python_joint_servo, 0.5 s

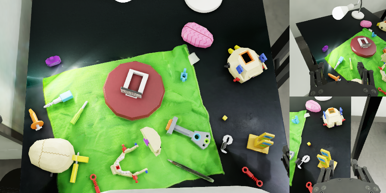R joints -64 0 33 -126 14 5 32, 217 -341 101, 85 11 -51, 12 -99 0, 40. L joints 64 33 -54 -127 -47 19 -49, 288 339 247, 75 -51 -43, -52 -85 10, 72. Camera 105 19 891, 30 -1 -95, -3 -100 0
right.servo_j([-1.111, 0.001, 0.573, -2.201, 0.248, 0.090, 0.564])
right.gripper.move(0.040)
left.servo_j([1.109, 0.574, -0.943, -2.211, -0.816, 0.331, -0.847])
left.gripper.move(0.072)

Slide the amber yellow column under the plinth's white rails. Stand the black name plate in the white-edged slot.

right.servo_j([-1.170, -0.033, 0.400, -2.199, 0.202, 0.005, 0.349])
right.gripper.move(0.039)
left.servo_j([1.075, 0.578, -0.831, -2.211, -0.784, 0.282, -0.802])
